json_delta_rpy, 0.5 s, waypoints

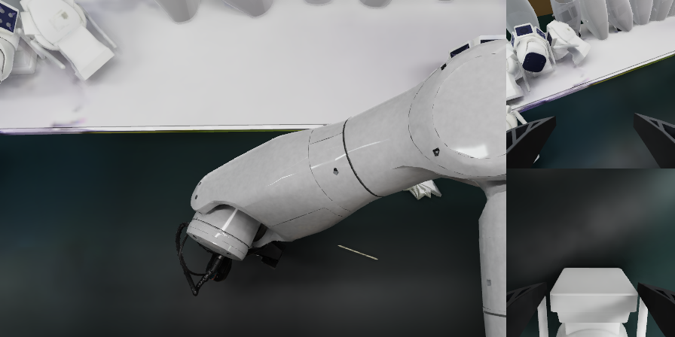R 273 22 41, 1 -1 -100, 46 89 0, 89. L 260 419 205, 76 -29 -58, -39 -92 -5, 90. Camera 144 1 836, 31 0 -95, 0 -100 0

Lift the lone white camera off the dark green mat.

{"right": {"position": {"x": 0.6, "y": 0.2, "z": -0.4}, "rotation": {"roll": 0.1, "pitch": -0.2, "yaw": -0.2}, "grip": 0.39}}
